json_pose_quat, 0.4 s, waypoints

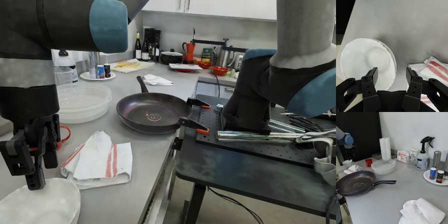R 417 396 101, -9 18 -98, 45 -87 -20, 51. Camera 164 557 351, 17 -87 -46, -97 -24 9
{"arm": {"position": [0.417, 0.396, 0.101], "rotation": [0.099, -0.966, -0.237, 0.023], "gripper": 0.051}}

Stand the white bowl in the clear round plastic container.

{"arm": {"position": [0.416, 0.396, 0.067], "rotation": [0.098, -0.960, -0.262, 0.027], "gripper": 0.052}}
